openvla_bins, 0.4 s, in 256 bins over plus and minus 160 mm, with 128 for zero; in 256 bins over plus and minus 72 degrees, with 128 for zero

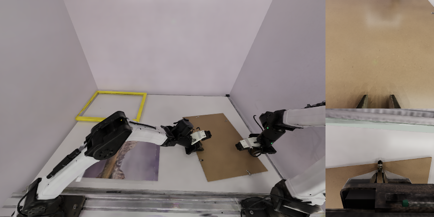R 467 228 624, -5 76 64, 4 64 -76, 7. L 204 207 644, 81 41 41, 5 66 -75, 26. Camera 590, 1 -76 -66

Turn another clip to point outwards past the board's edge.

129 121 121 128 128 129 78 128 128 128 128 128 128 71
